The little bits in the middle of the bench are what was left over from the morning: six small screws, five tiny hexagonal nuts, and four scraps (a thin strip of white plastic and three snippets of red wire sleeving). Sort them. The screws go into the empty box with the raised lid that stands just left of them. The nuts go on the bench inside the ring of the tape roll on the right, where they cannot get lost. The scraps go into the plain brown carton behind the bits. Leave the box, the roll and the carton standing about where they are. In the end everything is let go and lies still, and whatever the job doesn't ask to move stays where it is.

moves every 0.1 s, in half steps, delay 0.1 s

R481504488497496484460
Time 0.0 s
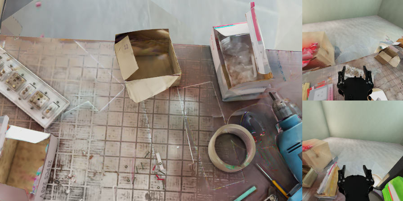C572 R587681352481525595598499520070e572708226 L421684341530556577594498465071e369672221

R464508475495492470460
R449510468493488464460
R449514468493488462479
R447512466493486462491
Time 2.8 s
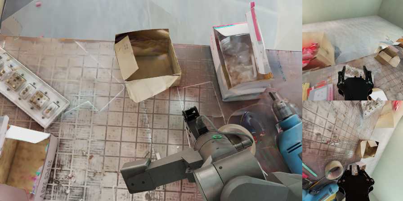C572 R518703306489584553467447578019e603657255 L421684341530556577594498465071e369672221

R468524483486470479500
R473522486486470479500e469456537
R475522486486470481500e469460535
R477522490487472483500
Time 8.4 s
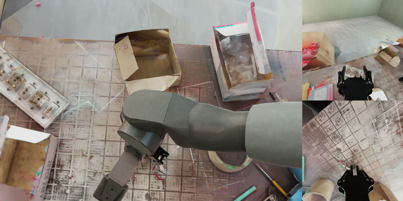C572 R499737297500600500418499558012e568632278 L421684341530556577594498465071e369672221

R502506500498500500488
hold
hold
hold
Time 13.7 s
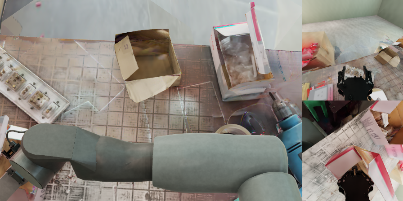C572 R433730290460591508432464564004e539664277 L421684341530556577594498465071e369672221

R496502496
hold
hold
hold
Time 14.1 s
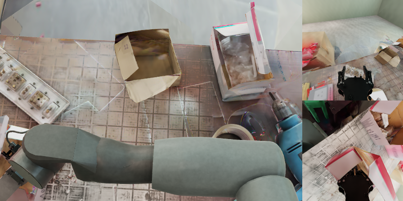C572 R432730289460591508432465564004e539667275 L421684341530556577594498465071e369672221

hold
hold
R500498500500500500514
R500498500500500500509
R508484497500500500506
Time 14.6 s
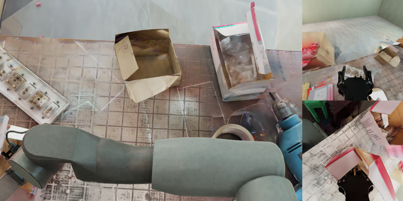C572 R432730289460591508432465564013e540667276 L421684341530556577594498465071e369672221

R514472497
R520464498
R522466498
R524462496
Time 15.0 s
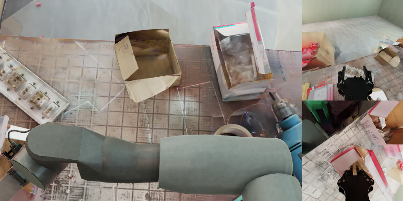C572 R435725288460591507432465564013e542665277 L421684341530556577594498465071e369672221

R524456496
R544460496500500496500e535458515
R562468497499500494500e549452514
R551482506503500494500
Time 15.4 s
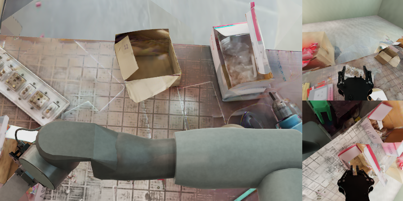C572 R442717286461592506432467565013e548660278 L421684341530556577594498465071e369672221

R550502504501500492500
R562518501499500490500
R560520503499500492500
R561522505497500490500e538474501
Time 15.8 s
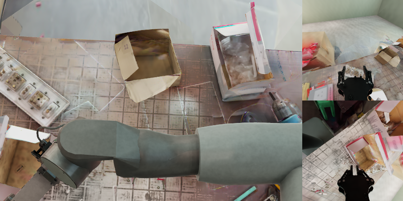C572 R453718287466594507430470565013e556656279 L421684341530556577594498465071e369672221

R565526505497500488500e536466501
R547518510501500492500
R543518506499500492500
R551522506499500488500
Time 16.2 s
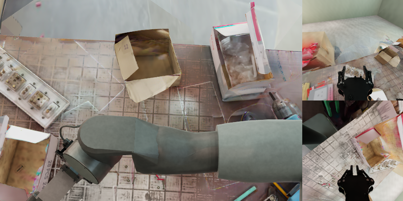C572 R463722288472596505428475565013e562652279 L421684341530556577594498465071e369672221

R557526507499502486500e518474500
R553524506499500486500e514470501
R549520508499500486500
R545520506497500486500
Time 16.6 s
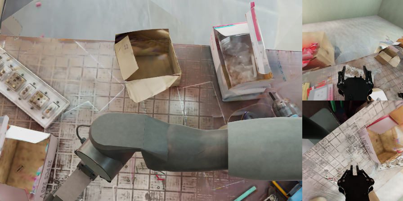C572 R473727289480598504426483565013e565648279 L421684341530556577594498465071e369672221

R541518507497500486500
R537516507499502486500e496468502
R533514505499502486500e490462505
R531512507499500488500
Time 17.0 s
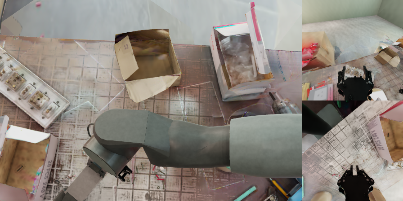C572 R480731289489599501425491566013e565645279 L421684341530556577594498465071e369672221

R519508506499500492500
R516506503499500492500
R516506503499500492500e486472503
R516508503499500492500e484470503
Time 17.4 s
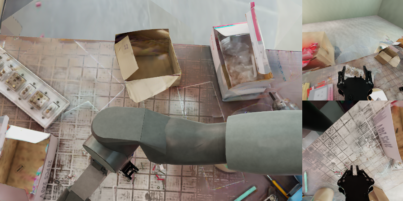C572 R484732290495600500425496566013e564642280 L421684341530556577594498465071e369672221

R513502507501500494500
R510504505
R514506503500500496500
R516506503e498484500
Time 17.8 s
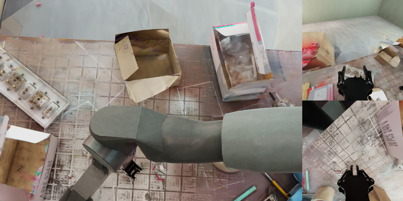C572 R487733290499600500425499566013e562638280 L421684341530556577594498465071e369672221

R508502503e496484500
R504500504
hold
hold
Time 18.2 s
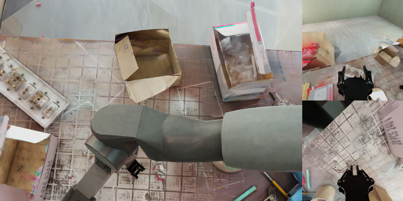C572 R488734291500600500425500566013e562637280 L421684341530556577594498465071e369672221

hold
R502506498
R500512498
R500516496
R502516498
R502516500
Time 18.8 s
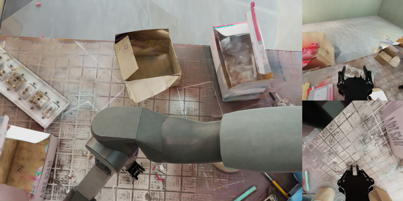C572 R488736290500600500424500566013e562638280 L421684341530556577594498465071e369672221

R500514500
R500508500
R500508500
R502508500
R502508500
R502508500
R502508500
R502508500
R502508500
R502508500500502500488
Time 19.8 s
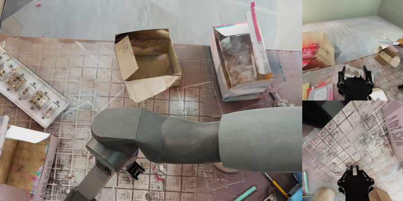C572 R488737290500600500425500566012e561639280 L421684341530556577594498465071e369672221

R502508500500502500488
R502506500500500500495
R502498500
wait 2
R502468500
R502436500
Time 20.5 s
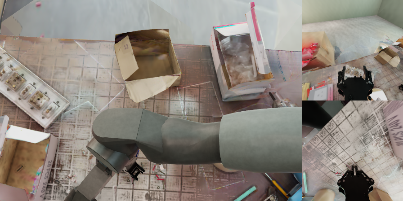C572 R488736290500600500425500566005e562638280 L421684341530556577594498465071e369672221

R496448504
R496480504
hold
hold
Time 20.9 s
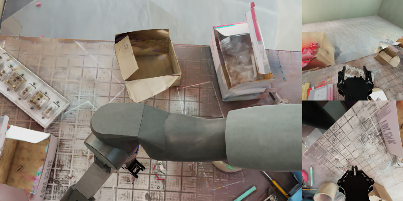C572 R488729290500600501425499566005e564634280 L421684341530556577594498465071e369672221

R528490504500502498496
R557482509500504498496
R563482513
R565482512502504498496
R569480512504504498496e546456476
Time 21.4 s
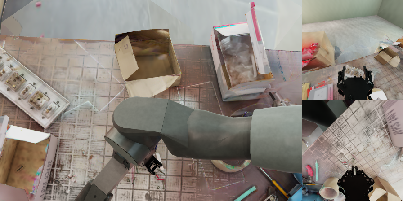C572 R498727292501600500426500567005e571631277 L421684341530556577594498465071e369672221

R571478514504504498496e548452472
R547484512
R547486510502504498496
R561484509
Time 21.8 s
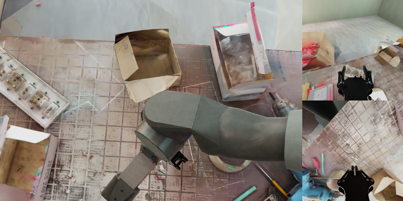C572 R509724294502600502428500569005e580625273 L421684341530556577594498465071e369672221

R561482511502504498496
R561484511504506498496e533466469
R567484510504506498496e535464465
R551486512
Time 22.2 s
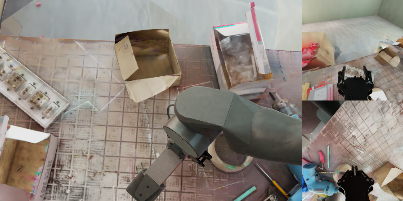C572 R522721295503600503429500571005e588621267 L421684341530556577594498465071e369672221

R547490510502504498496
R555490509502504498496
R561492511504506496496
R557494511504506496496e526484470
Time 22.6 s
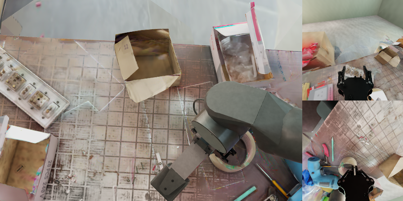C572 R534719298506600505432500573005e595617261 L421684341530556577594498465071e369672221

R551500508502506498496e522490476
R545504508504506498496
R531518507504506498496
R518528504502506498496
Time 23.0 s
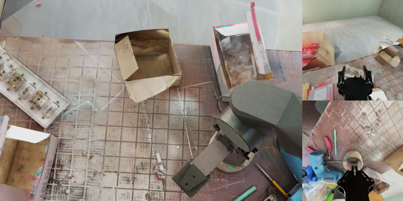C572 R542720299508599506435500576005e598617257 L421684341530556577594498465071e369672221

R510532503
R506530501
R504520502e506522503
R502516502e508522501
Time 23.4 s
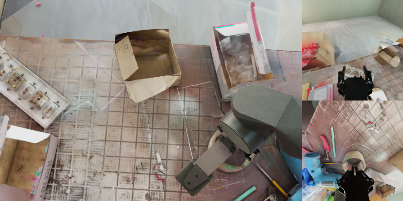C572 R544725300509599507436500577005e599619258 L421684341530556577594498465071e369672221

R500514502
R502514502
R502510504
R502510502
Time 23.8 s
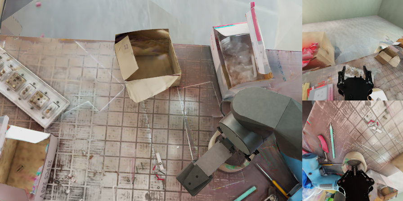C572 R545728300509599507436500577005e599622259 L421684341530556577594498465071e369672221

R502514502
R502514502
R502508502
Re506512499
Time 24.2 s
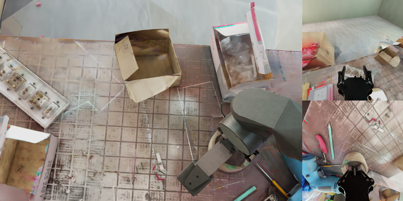C572 R545730300509599507436500577005e599623259 L421684341530556577594498465071e369672221

Re506512499
hold
hold
hold
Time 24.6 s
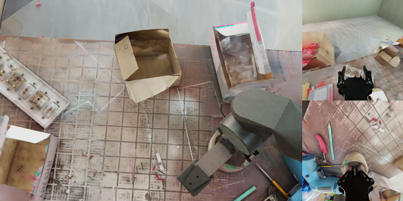C572 R545730300509599506436500577005e600624259 L421684341530556577594498465071e369672221

hold
R498498500502500500514
R498496500502500500508
R494470495500498500505
R492442495
R467438495500502502500
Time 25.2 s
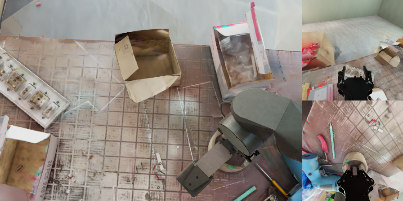C572 R545727299509599506436501577013e600623259 L421684341530556577594498465071e369672221

R445448493500504504500
R431476488500504504500
R427500488498504504500
R455508488e464488525
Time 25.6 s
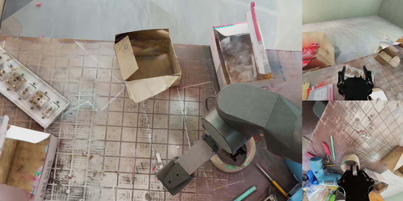C572 R534719298507600506439500580013e596620261 L421684341530556577594498465071e369672221

R461514491e464490523
R457518494500504500500
R447524488
R451526490496504504500
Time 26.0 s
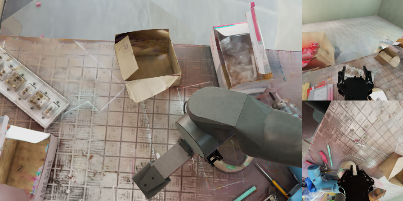C572 R525722296506600505441500581013e589620266 L421684341530556577594498465071e369672221

R457526492496504504500
R463526493498506502500
R465524491498504502500
R467522491496504504500
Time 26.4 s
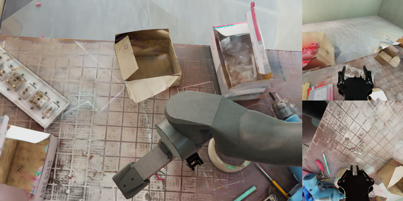C572 R517726295504600503444499583013e583624271 L421684341530556577594498465071e369672221

R471520492496506504500
R475518494498506502500
R486512495
R488510497498502502500
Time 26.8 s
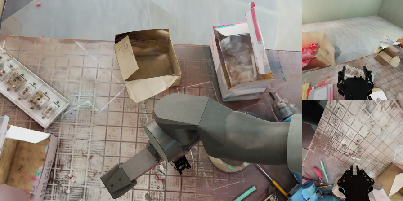C572 R512730294502600501447500585013e580628273 L421684341530556577594498465071e369672221

R488510497
R486510497498504502500
R490506497
R492506499
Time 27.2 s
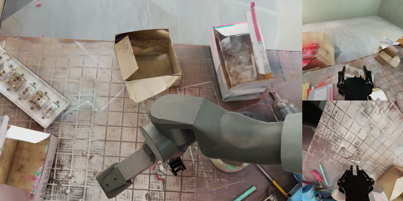C572 R509732293501600500449500586013e579630274 L421684341530556577594498465071e369672221

R490508497
R488508497
R492504499
hold
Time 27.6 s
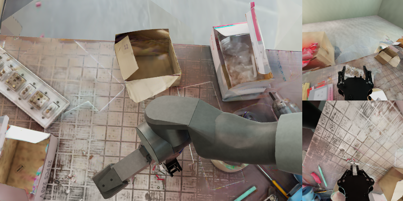C572 R508733293500600500449500586013e578631275 L421684341530556577594498465071e369672221

hold
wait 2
R500508498
R500512498
R502512498
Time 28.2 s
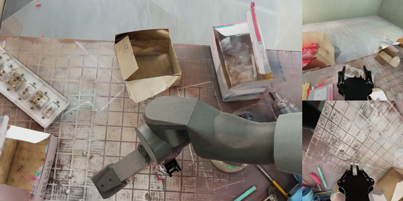C572 R507734293500600500449500586013e577632275 L421684341530556577594498465071e369672221

R502514500
R502516500
R502516498
R502510500
